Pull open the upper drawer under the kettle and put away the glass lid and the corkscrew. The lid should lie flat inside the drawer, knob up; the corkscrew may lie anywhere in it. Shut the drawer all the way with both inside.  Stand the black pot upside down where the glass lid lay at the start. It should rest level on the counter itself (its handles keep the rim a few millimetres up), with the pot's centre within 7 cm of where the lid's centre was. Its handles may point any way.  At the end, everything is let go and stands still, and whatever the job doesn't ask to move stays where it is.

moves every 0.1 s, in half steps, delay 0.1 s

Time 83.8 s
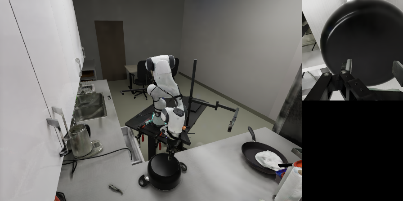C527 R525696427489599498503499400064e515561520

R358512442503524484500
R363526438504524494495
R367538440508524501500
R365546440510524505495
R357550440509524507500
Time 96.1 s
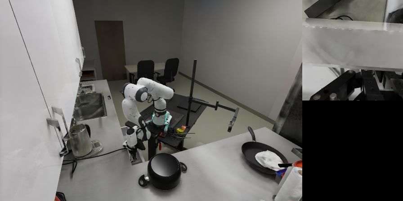C527 R460778489503600501536500407016e469609501

R491510493497504506490
R490508495498504504490
R490508495498504504490
R490508495498504504490
R490508495498504504490
R490508495498504504515
R490508495498504504515
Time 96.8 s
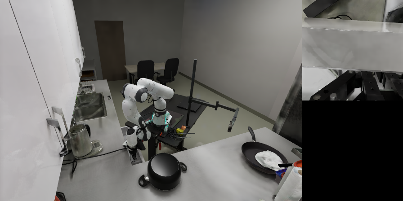C527 R460778489503600501536500407015e469610501

R490508495498504504515
R490508495498504504506
R490508495498504504500
R490508495498504504500
R490508495498504504500
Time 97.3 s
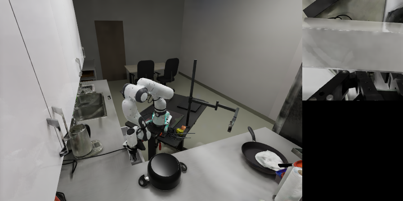C527 R460778489503600501536500407030e469609501

R490508495498504504500
R490508495498504504500
R490508495498504504500
R490508495498504504500
R490508495498504504500
R490508495498504504500
R490508495498504504500
R490508495498504504500
R490508495498504504500
R490508495498504504500
R490508495498504504500
R490508495498504504500
R490508495498504504500
R490508495498504504500
R490508495498504504500
R490508495498504504500
R490508495498504504500
R490500495498504504500
R490492495498504504500
R492470495498504504500
R492446495498504504500
R496414498498504504500
R498382498500504504500
R512350505
R525330512
R535308515
